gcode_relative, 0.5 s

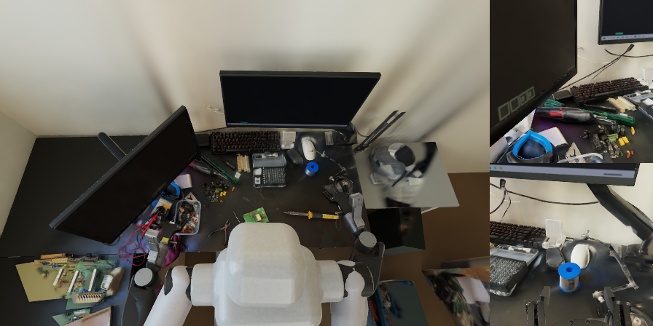R 360 -331 146, 94 24 -25, 25 -97 -1, 70. L 258 334 151, 94 -24 -26, -25 -97 -1, 70. Camera 13 50 1192, 41 0 -91, -2 -100 -1

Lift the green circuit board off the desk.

T1 G91 G1 X-7.9 Y47.2 Z-6.4 A-8.2 B5.3 C12.1 S42.3
T2 G91 G1 X0.9 Y-25.1 Z-5.6 A9.5 B-9.1 C-7.9 S24.4
